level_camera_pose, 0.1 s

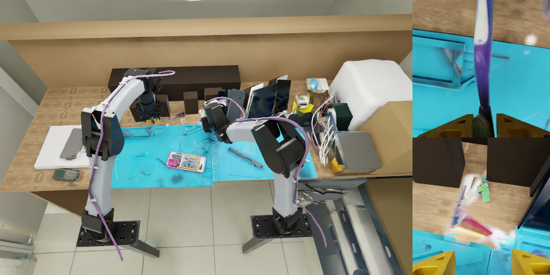R 17 787 594, -20 64 75, 97 0 26, 35. L -231 760 571, -1 100 0, 97 1 22, 11. Camera 850, 0 84 54, 100 0 0
R504697399480564575597500526035 L442690393499600500597501522011

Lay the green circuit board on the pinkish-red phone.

R502696407487562577599500517036 L442692392500600496597501522000
